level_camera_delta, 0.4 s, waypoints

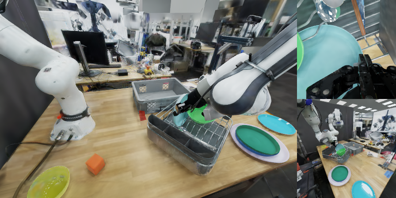R 141 369 444, -47 83 29, -81 -28 -52, 4. Camera 536, 1 55 84, 100 -2 0

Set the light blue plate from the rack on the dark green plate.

R485387533485513498496
